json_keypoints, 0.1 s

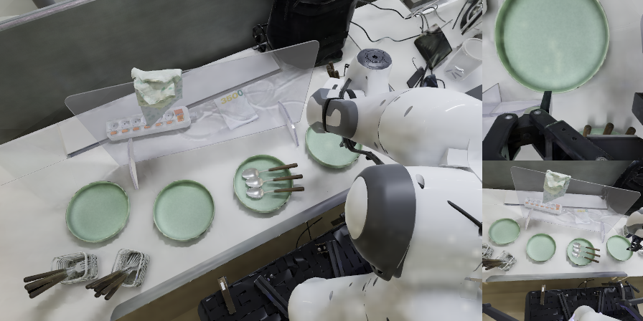R 396 -298 192, -3 -7 -100, -97 25 1, 82. Camera 138 173 1039, 34 -17 -92, -45 -89 0
{"arm": {"points": [399.6, -289.2, 311.6, 445.5, -310.2, 191.2, 346.2, -284.9, 192.6]}}

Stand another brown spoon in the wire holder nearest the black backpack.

{"arm": {"points": [386.8, -261.8, 307.1, 440.2, -272.8, 187.1, 335.8, -242.3, 187.2]}}
